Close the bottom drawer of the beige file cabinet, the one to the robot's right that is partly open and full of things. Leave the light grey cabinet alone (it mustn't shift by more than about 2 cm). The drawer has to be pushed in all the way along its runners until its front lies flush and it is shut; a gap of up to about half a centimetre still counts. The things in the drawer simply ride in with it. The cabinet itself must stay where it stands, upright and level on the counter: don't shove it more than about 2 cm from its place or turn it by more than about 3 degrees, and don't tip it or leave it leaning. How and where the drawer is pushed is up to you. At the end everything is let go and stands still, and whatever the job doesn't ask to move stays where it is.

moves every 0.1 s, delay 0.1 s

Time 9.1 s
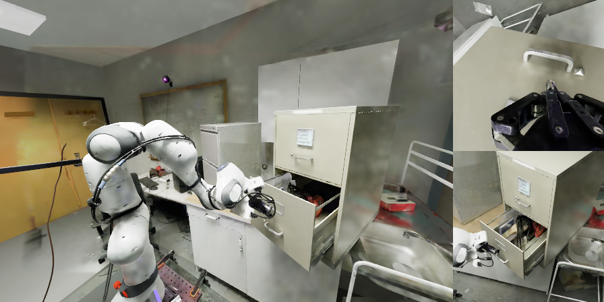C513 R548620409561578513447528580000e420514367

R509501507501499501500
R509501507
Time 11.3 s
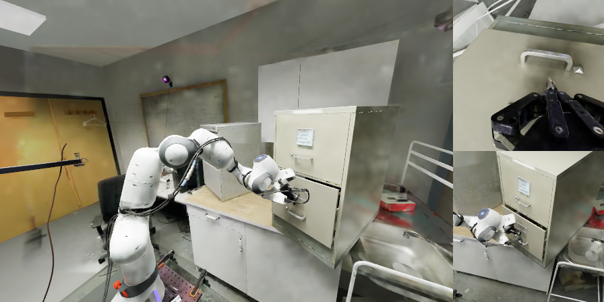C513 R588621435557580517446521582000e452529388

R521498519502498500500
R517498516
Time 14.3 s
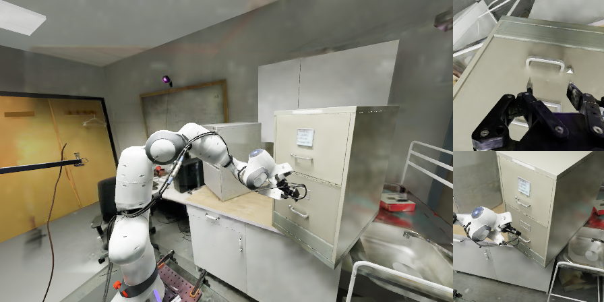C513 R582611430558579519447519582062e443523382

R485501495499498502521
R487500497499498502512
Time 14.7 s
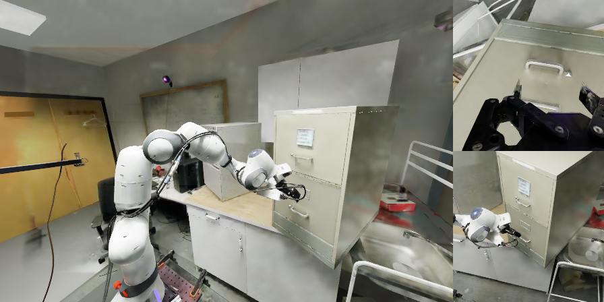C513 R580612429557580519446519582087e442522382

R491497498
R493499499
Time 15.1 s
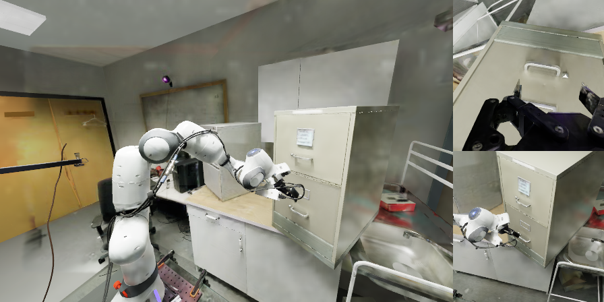C513 R577611429556580519445519581087e440521381

R502501501
R503501500
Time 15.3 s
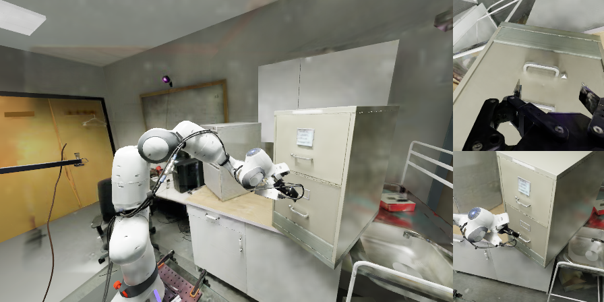C513 R577611429556580519445519581087e439521381

R503501500
R503501501
R503501501
R503501501
R503501501
R503501501
R503501501
R503501501
R503500501
R503500501
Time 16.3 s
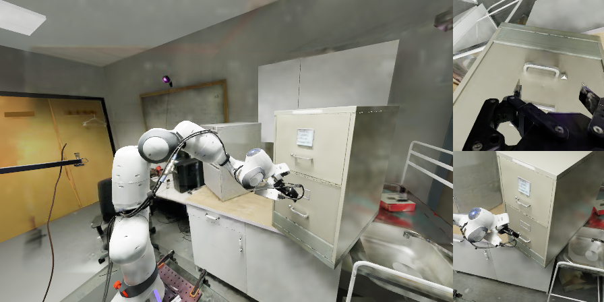C513 R577611428556581519445519581087e440521381

R502500501
hold
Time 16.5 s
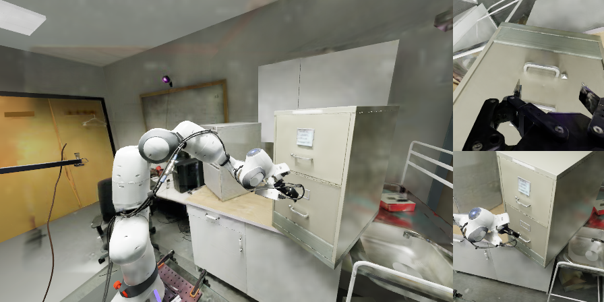C513 R577611429556581519445519581087e440521381

hold
hold
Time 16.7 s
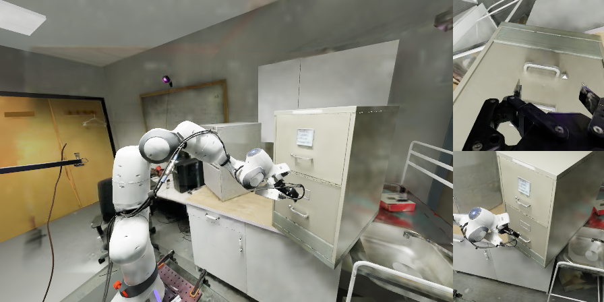C513 R577611429556581519445519581087e440521381

hold
hold
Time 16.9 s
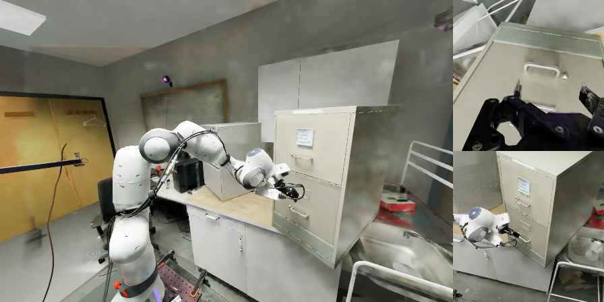C513 R578611429556581519445519581087e440521381

hold
hold
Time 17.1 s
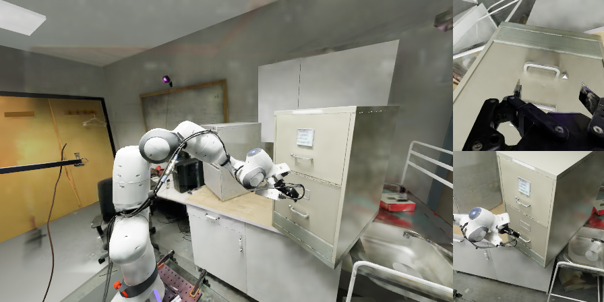C513 R578611429556581519445519581087e440521381

hold
hold
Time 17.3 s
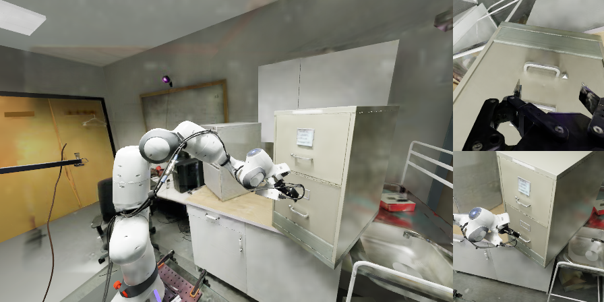C513 R578611429556581519445519581087e440521381

hold
hold
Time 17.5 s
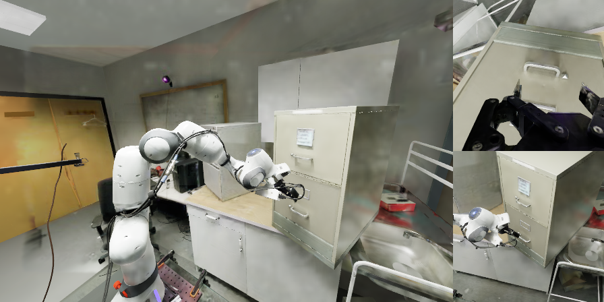C513 R578611429556581519445519581087e440521381

hold
hold
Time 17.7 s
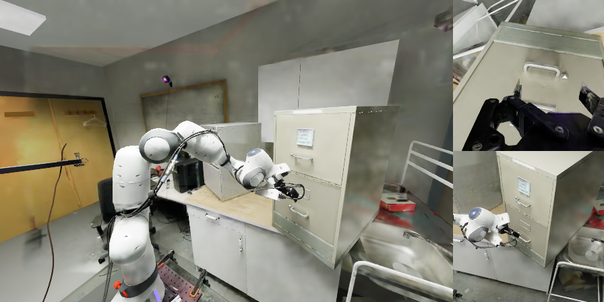C513 R578611429556581519445519581087e440521381

done
